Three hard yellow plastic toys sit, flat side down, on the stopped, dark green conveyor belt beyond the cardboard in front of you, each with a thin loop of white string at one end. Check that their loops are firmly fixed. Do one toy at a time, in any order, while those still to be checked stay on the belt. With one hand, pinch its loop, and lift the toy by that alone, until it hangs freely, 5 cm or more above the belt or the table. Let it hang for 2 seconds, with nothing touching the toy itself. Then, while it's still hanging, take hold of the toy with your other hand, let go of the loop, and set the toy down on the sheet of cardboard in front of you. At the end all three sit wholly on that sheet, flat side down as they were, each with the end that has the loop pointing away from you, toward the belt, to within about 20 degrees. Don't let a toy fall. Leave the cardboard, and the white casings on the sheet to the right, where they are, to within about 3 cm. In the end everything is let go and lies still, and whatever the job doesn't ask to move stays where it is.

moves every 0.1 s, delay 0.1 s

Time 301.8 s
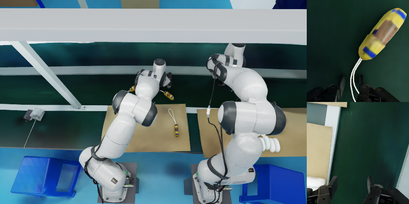C563 R607766419499600500485499599064e586656308 L508820435499600500493500400022e477693336

R460507499491501521500 L501500498499500499487
R454508502490500525500 L500500498500500500494
R451509506490500528500 L500499499
R450510509490500530500 L500498499
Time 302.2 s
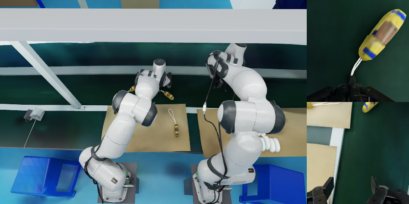C563 R596767415480598494489504599071e586657310 L508820435500600500493500400002e477693336

R449511510492500531500 L500490499
R449510510493499532500 L500481499
R449509510495500532500 L500462499
R448507509496500533500 L499445498
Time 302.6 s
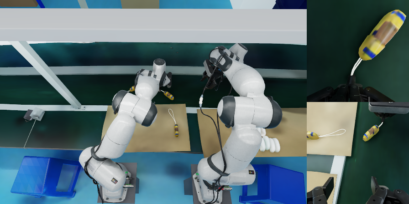C563 R580771415453587487490509599071e589661317 L508819435500600501493501400002e477692335

R448506509497501533500 L497429494499497501498
R448505508498501534500 L494419490498495502498
R448504508500502534500 L491415481498490503498
R449504509501503534500 L490416473498486504498
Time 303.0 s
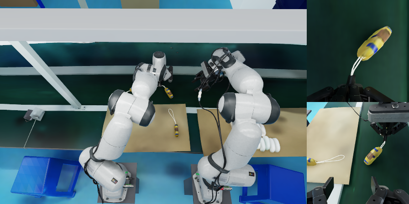C563 R565774415429569486490510599071e592666323 L510801436503600501495501400002e474685332

R449503508503504534500 L490420459499482505498
R449503506504505533500 L489425448499480505498
R454502504505505530500 L489437441499480505498
R460501503505505527500 L488447438498481504498
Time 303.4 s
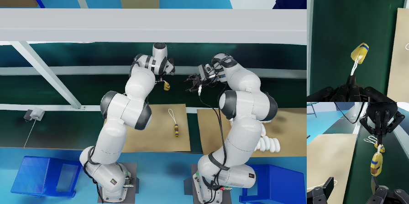C563 R549776416411544490492506599071e595672328 L511778430503600501511501401002e470672323

R471497503505504522500 L486464446498484504498
R480495504504503517500 L485478455499487504498
R489492505504502512500 L484490468499491504498
R495490506503502509500 L486496478500494504498
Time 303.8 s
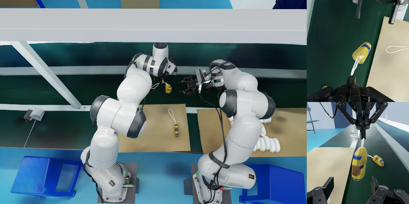C563 R540779415404529494495503600071e597677332 L511767418503600500525499403002e466662313

R497489507503502507500 L487497487500496504498
R498490506503502506500 L489497492501497504498
R498491506503501506500 L490496494502497504498
R498491505503501506500 L491495495502497504498
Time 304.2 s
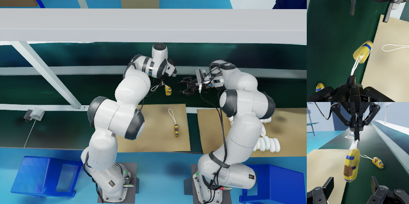C563 R540778416404527495495503600071e598677332 L510767415502600498527498404002e464661311

R499493504503501505500 L493495495502498503498
R500497504502501503500 L495495496
R500500502 L497497497
L498499499
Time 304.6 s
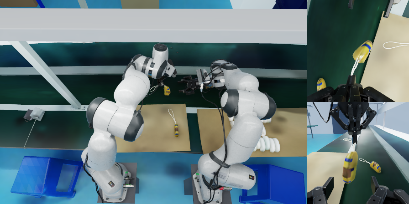C563 R539776417403523496496500600071e599678332 L508766413499600500529500404002e464660309

hold
L500501502
L501501502
L501501502
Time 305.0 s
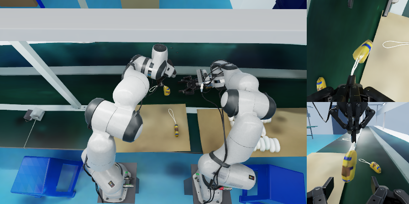C563 R539776417403522497496500600071e599678332 L507766413499600500529500404002e463659308

L501501502
L501501502
L501501502
L501501502
L501501502
R497501499499500500500 L501501500500497500499
R494503496498501500500 L501501499500494500499
R485506490496504499500 L501501494500486500499
R476510483493506499500 L501501489500479500499
R464514480492507499500 L500501486500477500499
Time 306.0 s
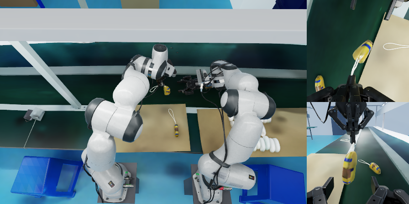C563 R537777417402521498498501600071e598678332 L508766413499600500537501407002e463659308

R457515479492506498500 L499500485500477499499
R458511483494505497500 L498498487500484499499
R462508487496503496500 L497496489500490499499
R474504490498502496500 L496495491499495499499
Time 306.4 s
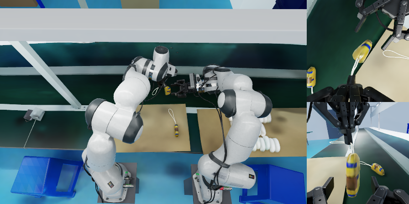C563 R525781414402519501502507600071e595678333 L508767410498600500555501417002e463659307

R484502492498502497500 L497496493
R493500493499502497500 L497496494
R499500493499502497500 L497497494
R501500493499502497500 L498497494
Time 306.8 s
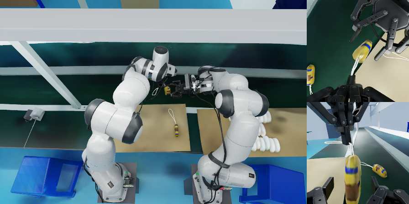C563 R519782413402520501503507600071e593678334 L508767410498600500558501418002e463658307

R501499493499502497500 L499497494
R501499492499502497500 L500498496
R501499492499501497500 L500499497
R500498492
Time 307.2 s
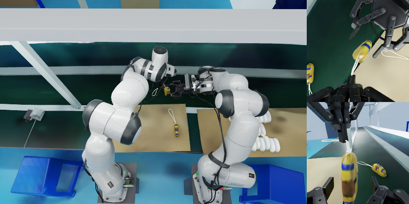C563 R519783413402521502504508600071e593677333 L507766409499600500558500419002e462657306

R500497494
R500498497
hold
hold
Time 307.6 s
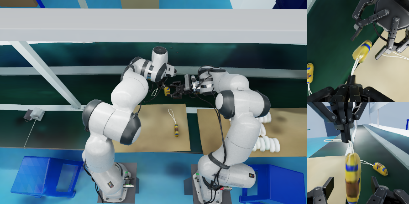C563 R519782411403523502504508600071e592675331 L507766408499600499558500419002e462657305

R499501501
R499502502
R499502502
R499502502
R500502502
R500502502
R500502502
R500502502
R500502502
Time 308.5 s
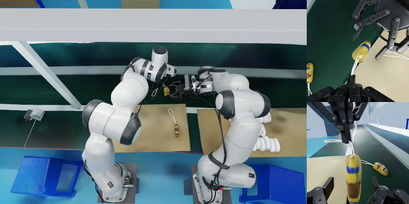C563 R519782411403523502504508600071e592675331 L507766408499600499558500419002e462657305

R500502502
R500501502
R500501502
R500500503
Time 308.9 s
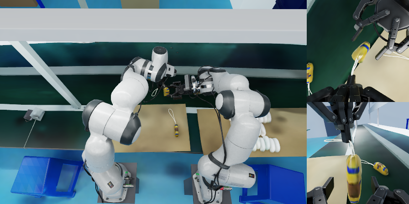C563 R519782411403523502504509600071e592675331 L507766408499600499558500419002e462657305

R500500503
R500499502
hold
hold
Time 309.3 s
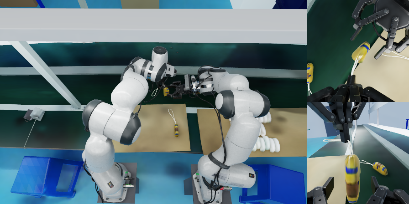C563 R519782412403523502504508600071e592675332 L507766408499600499558500419002e462657305

hold
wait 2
R498500499500500500460
R495501499500500500460
R496501499500500500460
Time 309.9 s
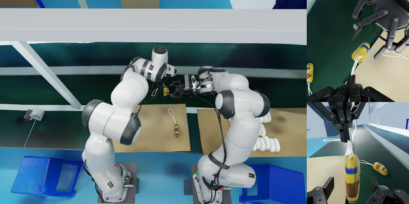C563 R519782412403523502504508600062e592675332 L507766408499600499558500419002e462657305

R497501500500500500460
R498501500500501500462
R500501501500501500469
R500501501500501500473
